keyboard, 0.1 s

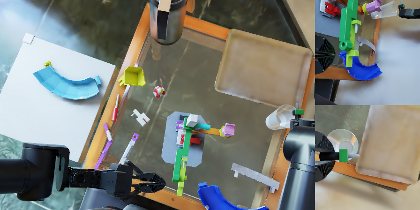R 388 936 126, 5 96 27, 100 -4 -3, 15. L 6 963 -33, 87 48 -9, -11 2 -99, 0. Camera 1086, 0 98 19, 100 0 0

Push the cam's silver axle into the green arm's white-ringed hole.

R> x15 L> d1 s3 l1
